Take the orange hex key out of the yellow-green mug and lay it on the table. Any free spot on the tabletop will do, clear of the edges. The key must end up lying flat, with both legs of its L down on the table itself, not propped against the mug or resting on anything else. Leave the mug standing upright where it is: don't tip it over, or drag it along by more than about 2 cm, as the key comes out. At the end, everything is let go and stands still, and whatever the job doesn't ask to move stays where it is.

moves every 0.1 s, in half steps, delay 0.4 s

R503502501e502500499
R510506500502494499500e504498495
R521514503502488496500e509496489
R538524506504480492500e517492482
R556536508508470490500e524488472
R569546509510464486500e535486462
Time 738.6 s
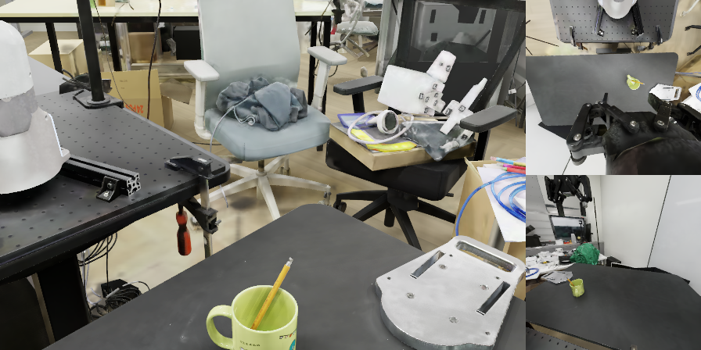C529 R463515360497600503574500568087e384433446

R579554509512458485500e543484454
R584562510512454482500e550482449
R591568513511450481500e556484443
R595574515510446479500e561484440
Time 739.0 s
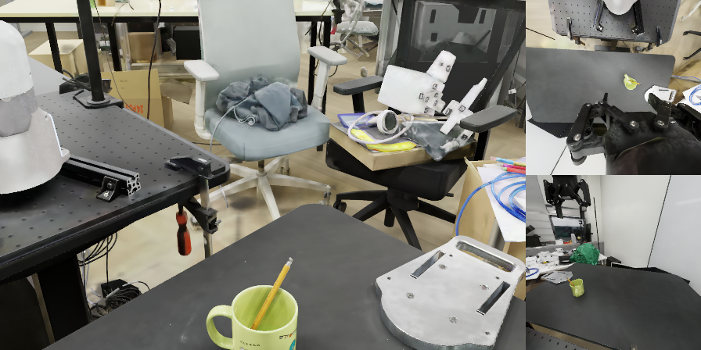C529 R467518361501600504567497574087e385432444

R598580516509444477500e566488436
R597586519509444477500e572490435
R594592518508444476500e575494432
R590596519505444475500e579498432
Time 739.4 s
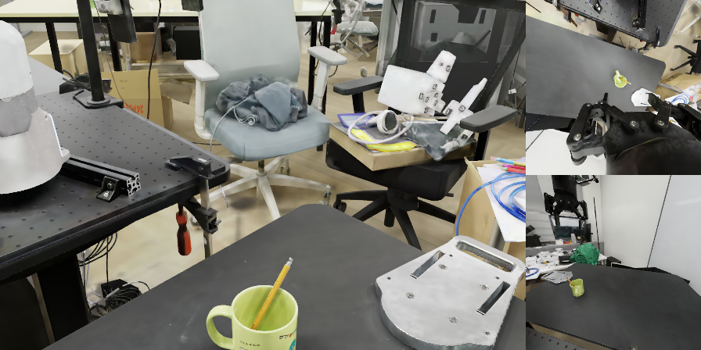C529 R479527363508599510548487587087e391430438

R584602518502446474500e581502433
R580604518499446474500e582506435
R571608519496448476500e583512437
R563610518494450477500e584516438
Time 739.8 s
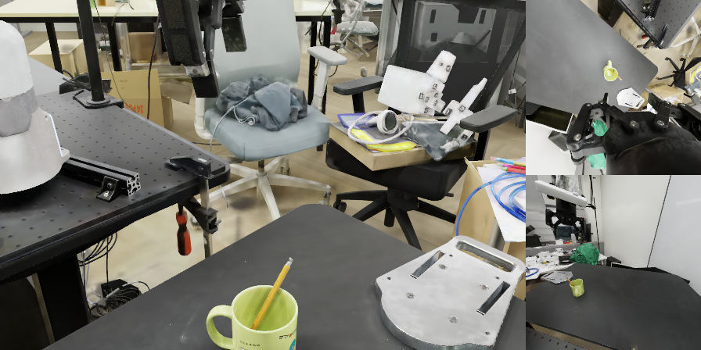C529 R492539367516597517520480596087e400429430

R553612517491452480500e583520441
R542612515489456481500e583524444
R532612515489458483500e581526448
R521610513488460486500e577530453
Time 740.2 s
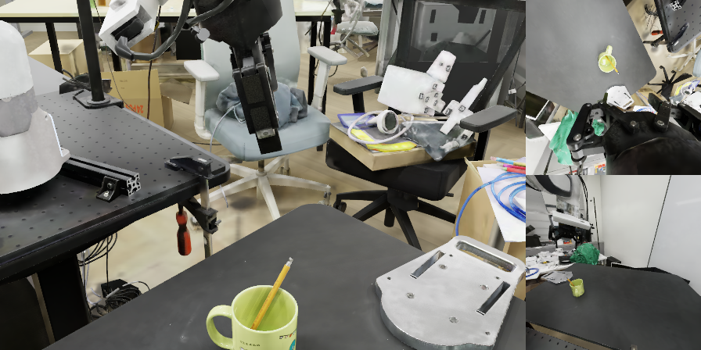C529 R503554370523595522491480598087e411430421

R512606511485462488500e575532457
R506600508484464491500e570532460
R498594508486466493500e564532466
R496586508487470495500e559532470
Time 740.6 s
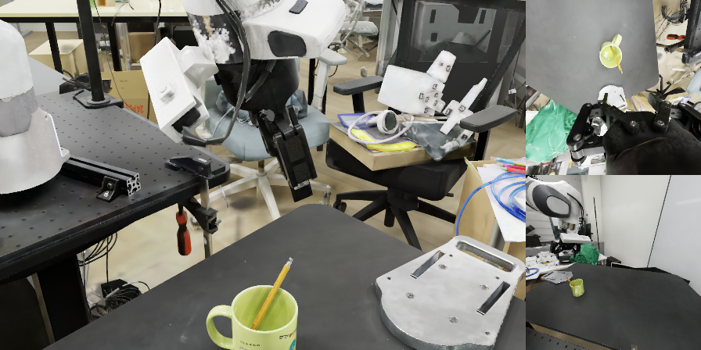C529 R508570373526594523468486594087e422432414

R492576506488474496500e553530474
R491566504488476496500e546528479
R492554503489480498500e536524483
R494542502490484500500e530520487
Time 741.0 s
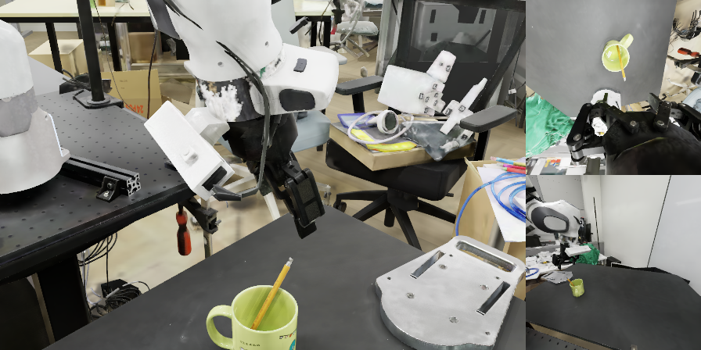C529 R508585376526594522451493587087e431436409

R498528501492490498500e520514491
R502516499494494499500e514508495
R503508498
R505504497
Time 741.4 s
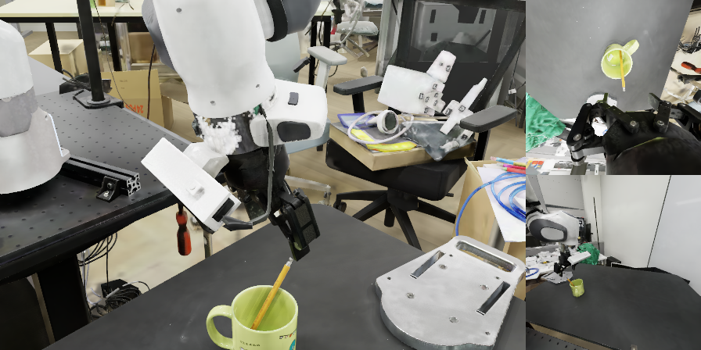C529 R505594377524595520442498581087e437440406

R504504495
R504504495
R505504497
R503504498
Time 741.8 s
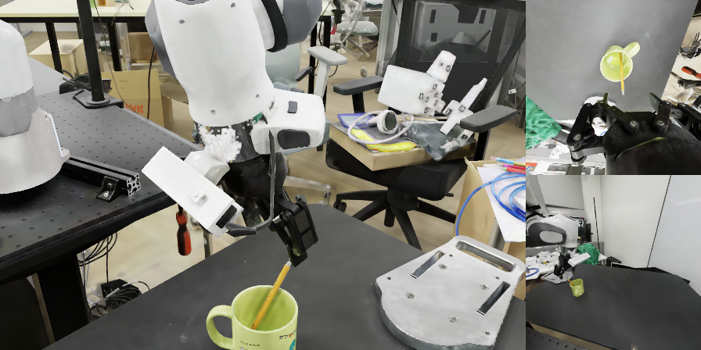C529 R505597377523595519440499580087e439441405

R504502499
R503500498
R503500498
R503500498
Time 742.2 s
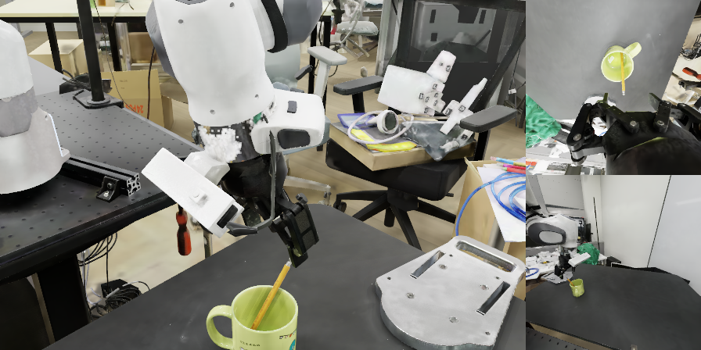C529 R505597377523596518439500579087e439441405

R503500498
hold
hold
hold
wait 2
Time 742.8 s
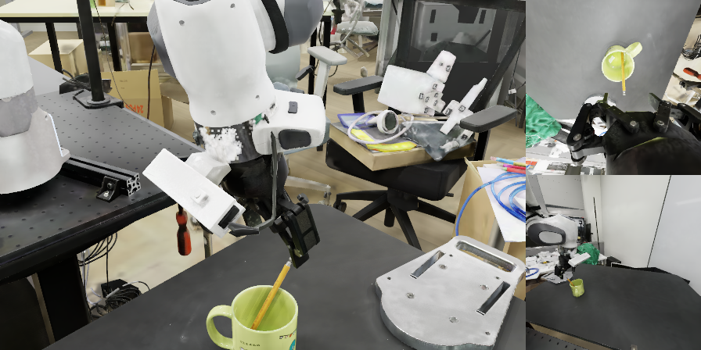C529 R505597377523596518439500579087e439441405

R504516502502500499460
R508532504502500499460
R508534504500498500460
R508538504500498500460
R509538503500500500469
R509534503500500500478
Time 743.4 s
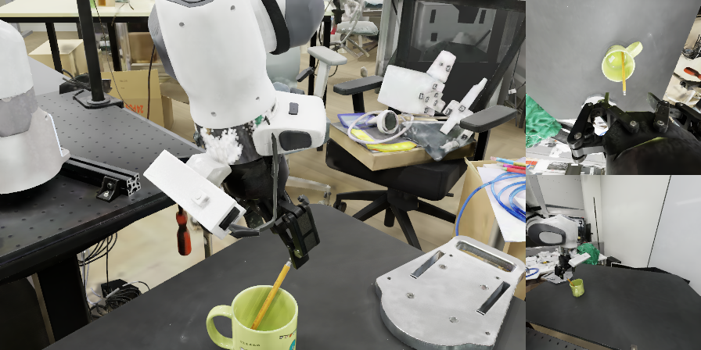C529 R506598377524595518439500579079e440442404

R510528500500500500487
R510524500
R510520500
R508518502
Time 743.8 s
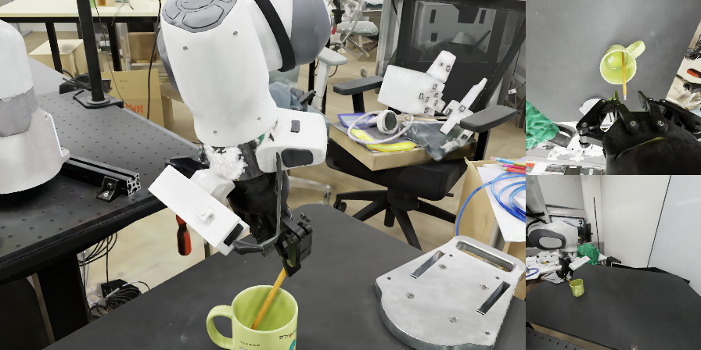C529 R506603378523596518439500579042e444445402

R507514500
R507512500
R506510498
R506506498
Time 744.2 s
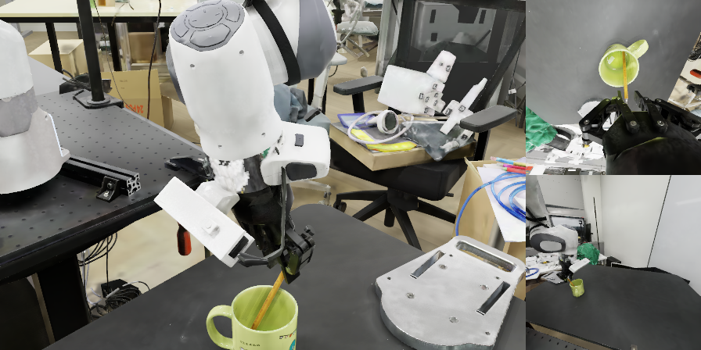C529 R507607378523596518439500579034e447448400

R504504499
R504500499
hold
R504498499
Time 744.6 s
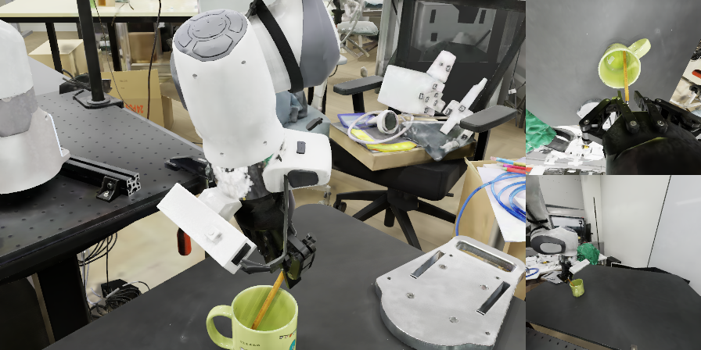C529 R507609379523596518439500579034e448449399

hold
hold
hold
hold
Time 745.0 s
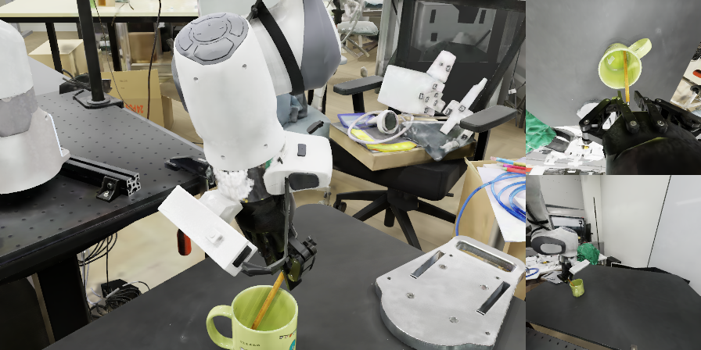C529 R508610379523596518439500579034e449450399

hold
hold
R498500501500500500466
R498500501500500500466
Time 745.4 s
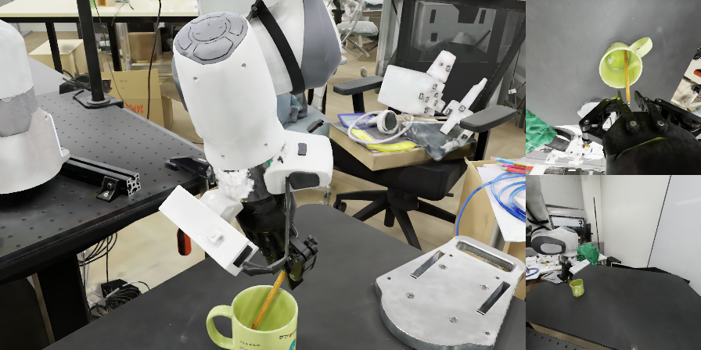C529 R508609378523596518439500579034e448450398

R500500500500500500470
R500500500500500500479
R500500500500500500488
R500500500500500500492
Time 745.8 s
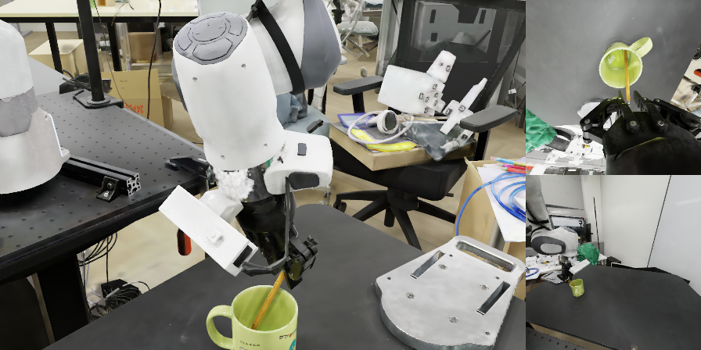C529 R508609379523595518439500579025e448450398

R500500500500500500492
R500500500500500500492
hold
hold
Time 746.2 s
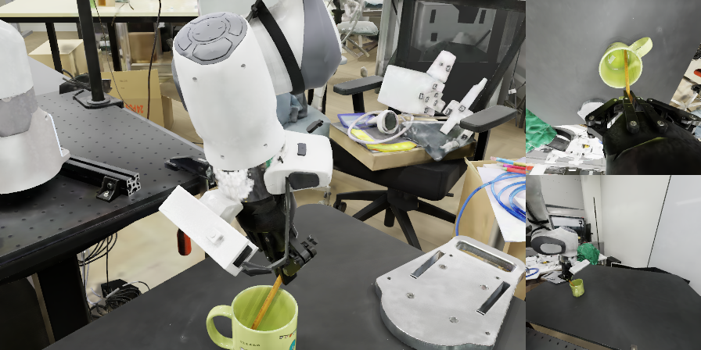C529 R508609379524595518439500579008e448450398

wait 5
R500498500
R500494500
R501490502
R505482504
R506472506
R511458509
R512444514
R515426522
R512414525
R510398532
R505386535
R501386538
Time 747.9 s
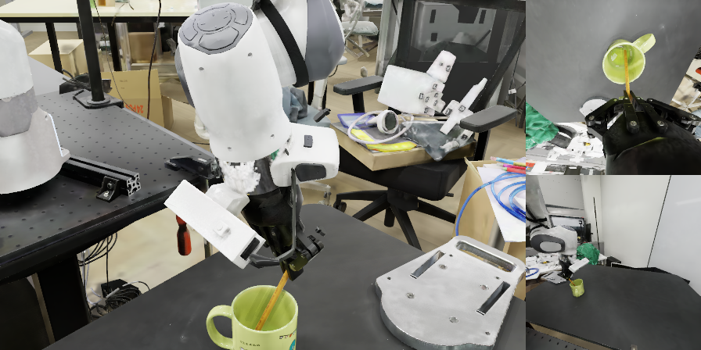C529 R511606378525595517439502579008e447448400

R497388536
R487420531
R477450523503502505492
R471476517502502506492
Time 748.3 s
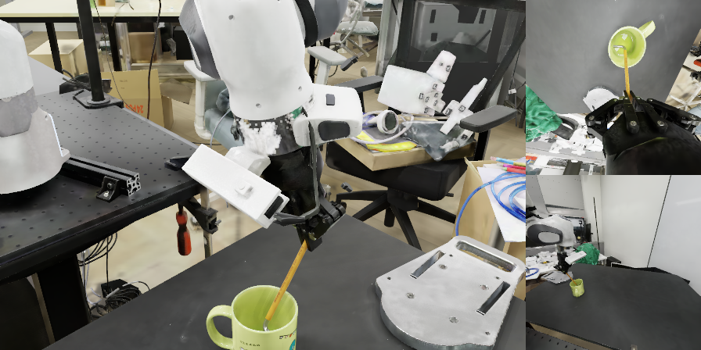C529 R517595380525595517438502579008e442443406

R470490513503502508492
R473492514503502508492
R477490513502500506492
R482488512
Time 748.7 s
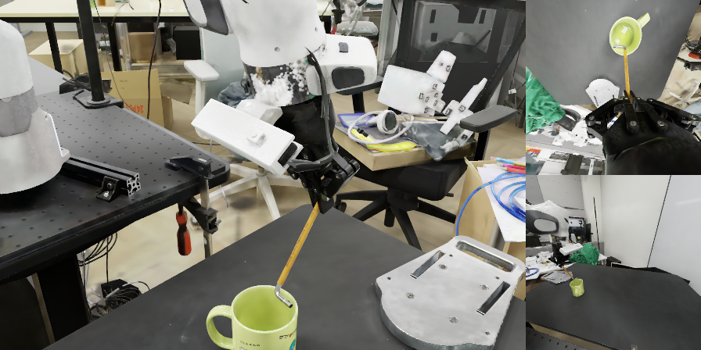C529 R519584383527595517438503579008e435438411

R488488508
R493492504
R497496502
hold
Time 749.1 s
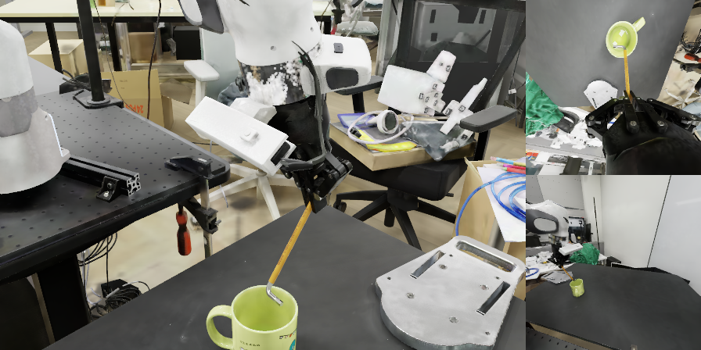C529 R517584384524595518438501579008e434437412

hold
R503504498
R503504498
R503504498
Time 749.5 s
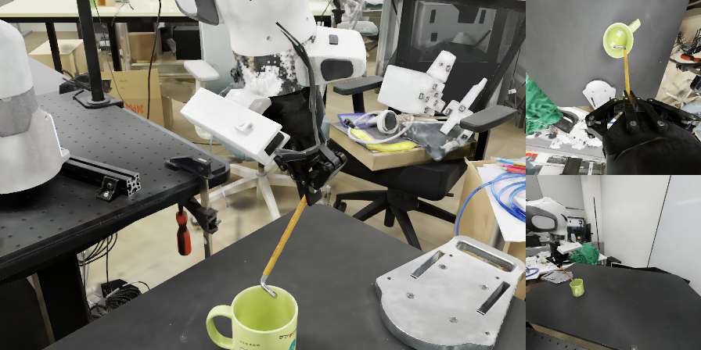C529 R516582385524595518438501579008e432436413

R503504498
R503504498
R503504498
R503504498
R505510518494500509492
R504516538488500515492
R508526565481502525492
R509532581474502530492
R508528562479502522492
R508532562479504522492
R506536559477504523492
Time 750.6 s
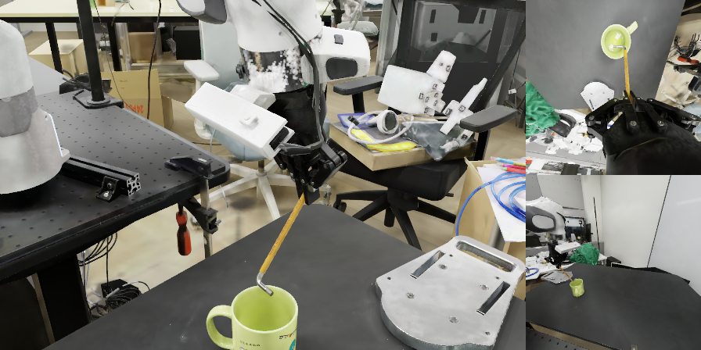C529 R515583388518597515438499578008e433436414

R508530540482504520492
R512538550480504523492
R513546554477502527492
R512540543481502522492
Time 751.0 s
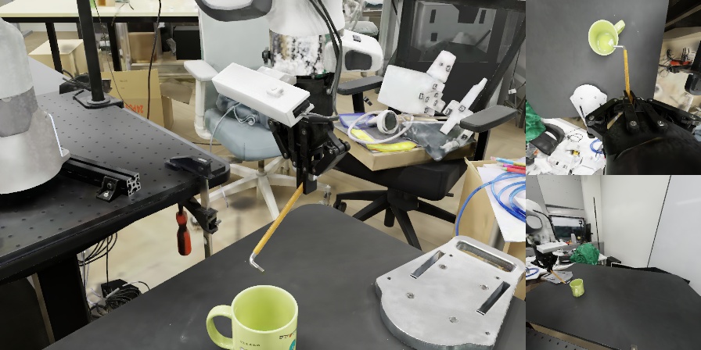C529 R515587399504600504437500578008e437437419

R514554546481502525492
R513566544479502526492
R514562534480502523492
R519576531481502522492
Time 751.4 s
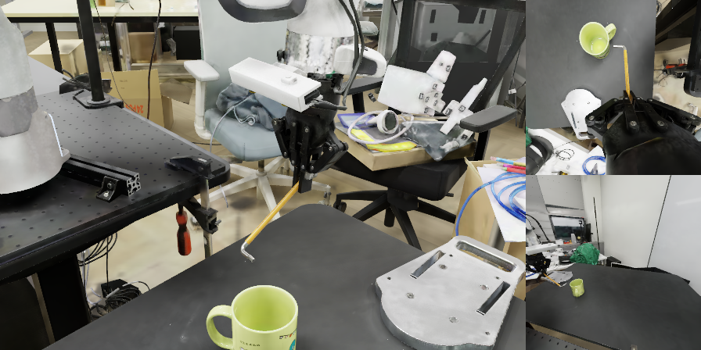C529 R514592407492599493438500578008e443440423

R517586525481502522492
R517590518481502522492
R518598512483500521492
R520604508483500518492
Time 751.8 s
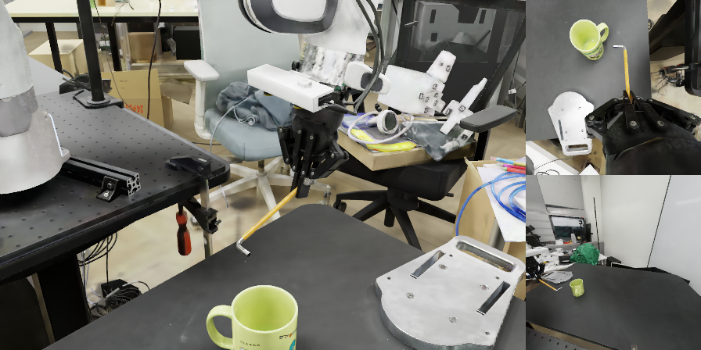C529 R514599414480597484438500578008e451446429

R519600504485500517492
R518574502489500512492
R517564503491500508492
R517554503493502507492
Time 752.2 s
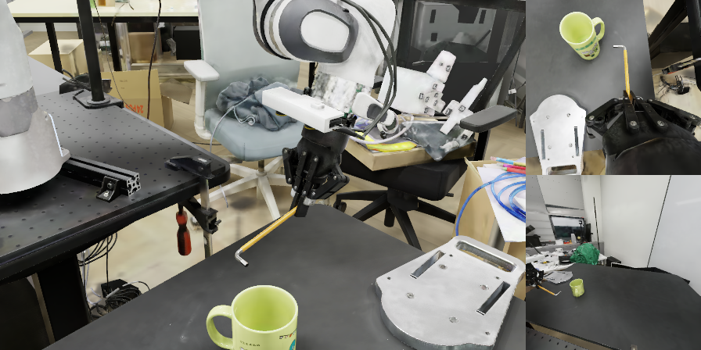C529 R514611417470592476438500578008e462456434

R512548504494502506492
R511542505494502506492
R509538506
R510532508
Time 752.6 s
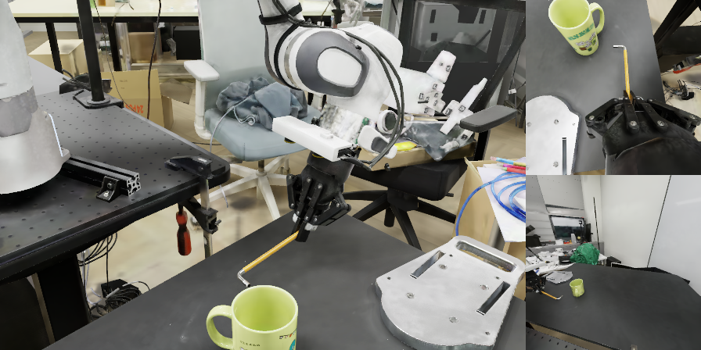C529 R515623417464589472438500578008e469467437

R508528509
R507526507
R506522508
R506522508
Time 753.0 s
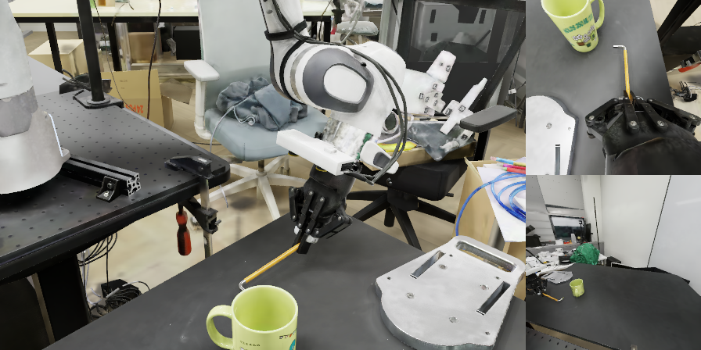C529 R515628417462588470438500578008e473473438

R507522510
R507518510
R507514510
R507510510
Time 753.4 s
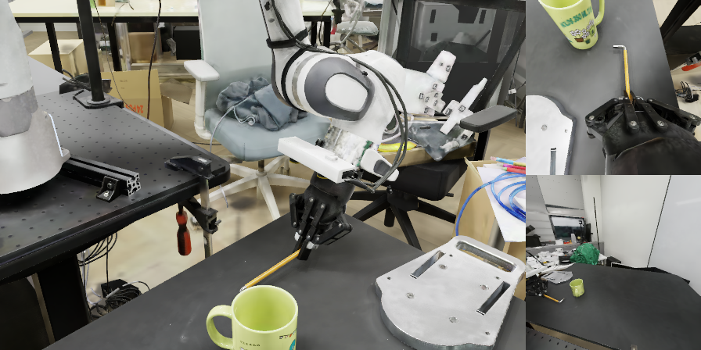C529 R516631417462587470438500578008e474476439

R507508510
R505506511
R503506508
R500504507
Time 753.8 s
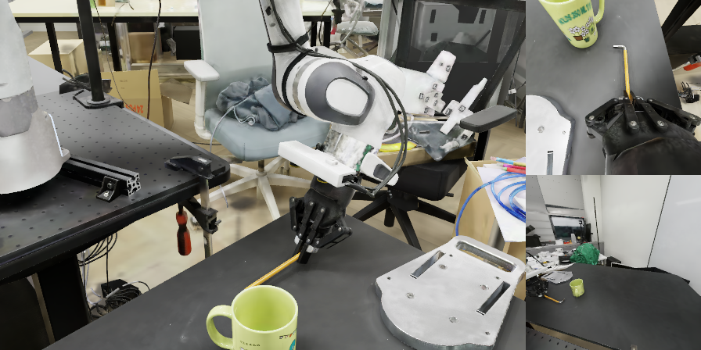C529 R516633416461587469438500578008e475477439

R498502504
hold
hold
R498498501500500500524
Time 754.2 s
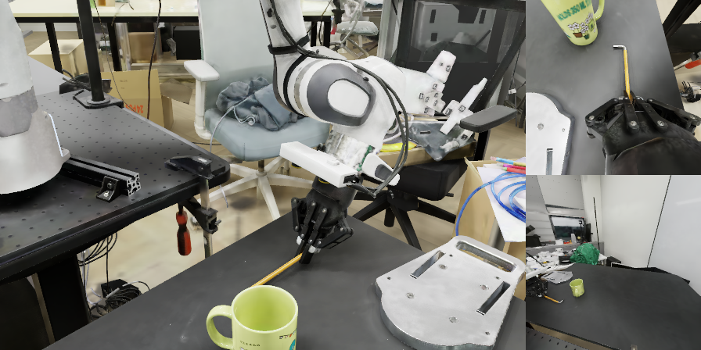C529 R517634417462587469438501578008e475478439

R498498501500500500524
R498496501500498500522
R501496502500498500513
R503484505500498500505
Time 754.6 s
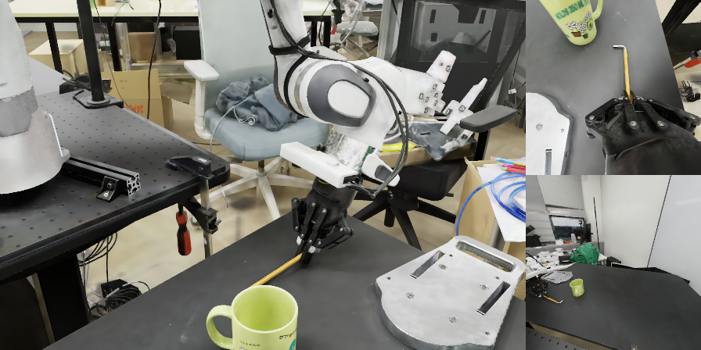C529 R517634418462587469439501579009e475478439

R507474507
R514446510
R516420513
R515386512
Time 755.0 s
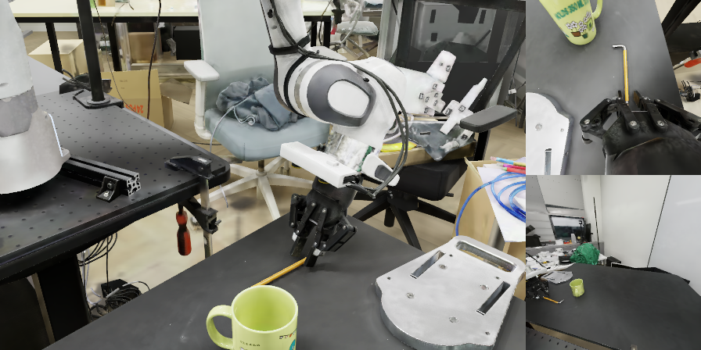C529 R517634418462587469438501579032e475478440

R510362508
R499366503
R487378499
R479418497
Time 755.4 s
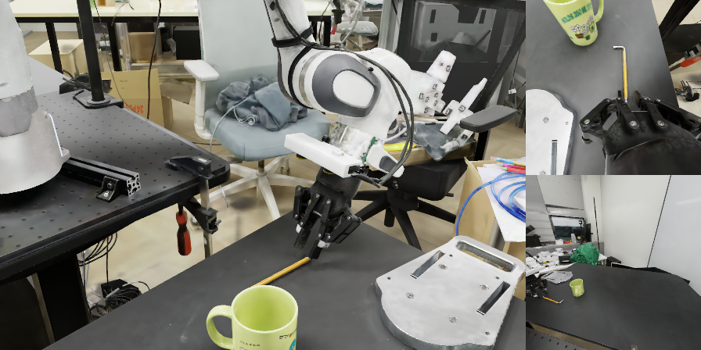C529 R519629419461587469438501579032e473475440

R475452495
R475478495
R478490496
R482494495
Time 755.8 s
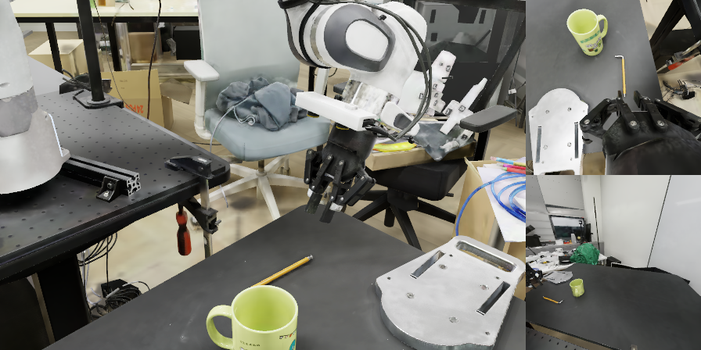C529 R523611421462587468439502579032e468466440

R486492497
R491490497
R494490499
R500494500
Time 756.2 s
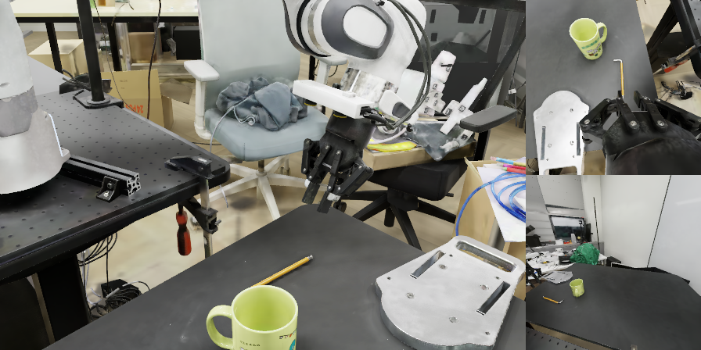C529 R521608420461587469439502579032e466462439

hold
hold
R503504501
R503504501
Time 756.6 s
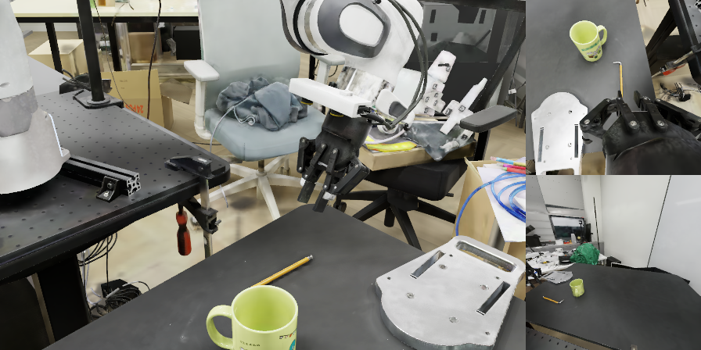C529 R519607420461587469438500579032e465461439

R503504501
hold
hold
hold
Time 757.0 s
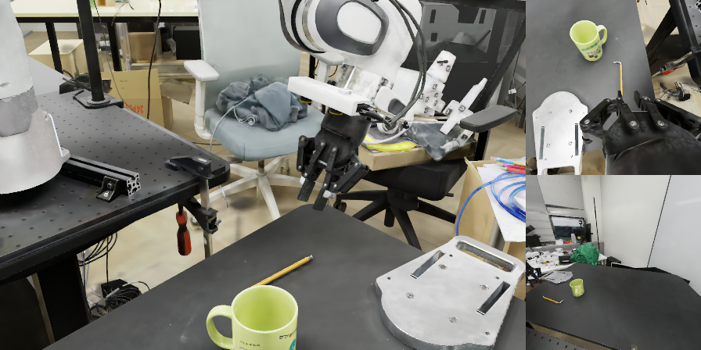C529 R519607420462587469438500578032e464460439

hold
hold
hold
hold
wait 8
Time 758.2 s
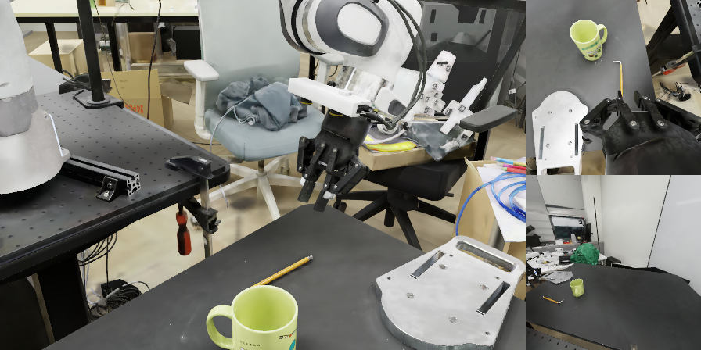C529 R519607420462587469438501578032e465461439

done
